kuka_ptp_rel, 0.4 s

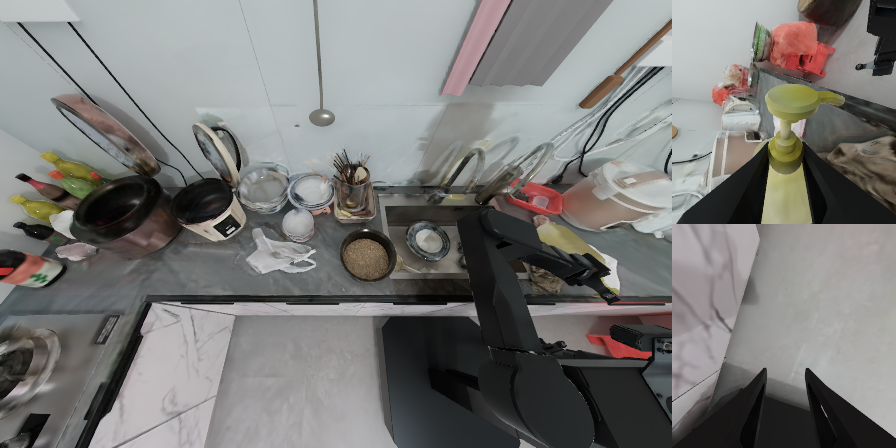R joints 1 24 -13 -4 -59 6 5, 147 -530 -519, 12 -31 -94, -94 -34 0, 43. L joints 91 6 -105 98 21 -4 -12, 389 -288 115, -6 -92 -40, -28 40 -87, 35. Torso joints 140. Base. Camera 219 569 756, 50 1 -87, 0 -100 -1

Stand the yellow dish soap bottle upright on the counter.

R: GRIP(43.6)
L: PTP_REL {A1 -0.24, A2 -2.91, A3 5.36, A4 0.00, A5 8.60, A6 -2.60, A7 1.57}
L: GRIP(23.0)
